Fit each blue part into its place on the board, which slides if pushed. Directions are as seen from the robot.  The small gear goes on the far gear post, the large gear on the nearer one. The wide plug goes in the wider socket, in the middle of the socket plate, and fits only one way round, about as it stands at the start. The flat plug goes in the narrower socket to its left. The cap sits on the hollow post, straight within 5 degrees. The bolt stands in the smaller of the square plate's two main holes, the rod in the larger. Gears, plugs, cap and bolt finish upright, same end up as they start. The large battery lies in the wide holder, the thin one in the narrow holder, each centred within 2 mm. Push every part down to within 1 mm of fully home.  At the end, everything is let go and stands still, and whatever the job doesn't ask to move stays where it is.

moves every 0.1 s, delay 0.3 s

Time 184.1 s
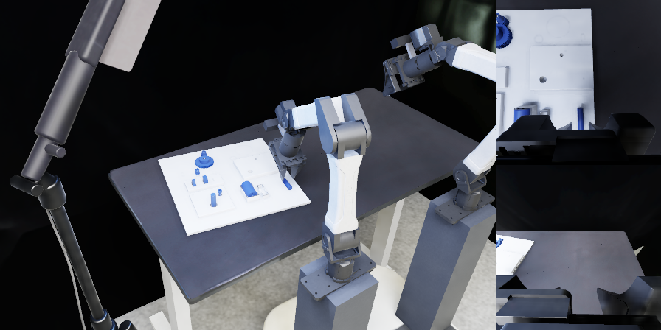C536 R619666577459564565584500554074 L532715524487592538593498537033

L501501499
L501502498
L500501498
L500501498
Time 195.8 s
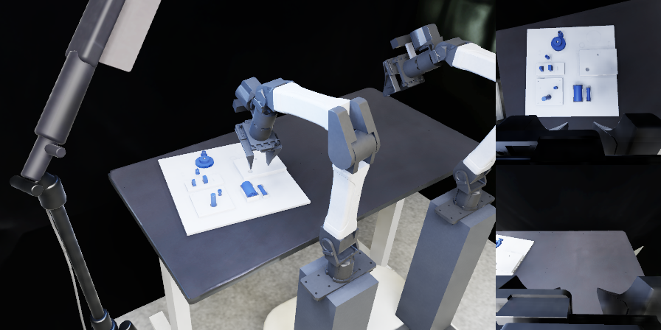C536 R619666577459564565584500554074 L509686502485592537593501536050

hold
hold
hold
hold
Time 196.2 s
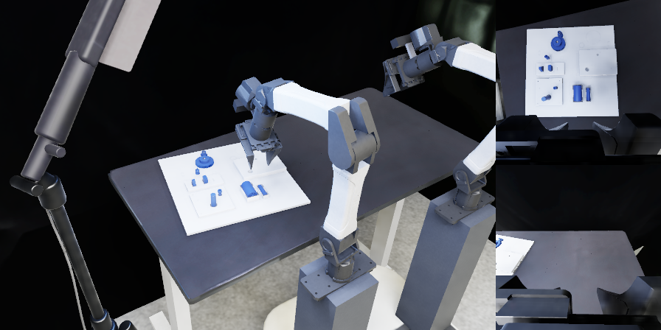C536 R619666577459564565584500554074 L509686502485592537593501536050

hold
hold
hold
hold
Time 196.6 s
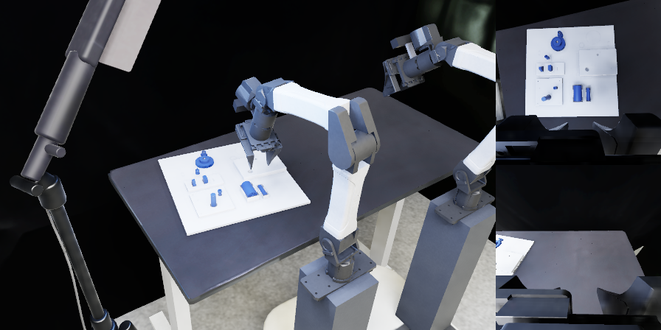C536 R619666577459564565584500554074 L509686502485592537593501536050

done
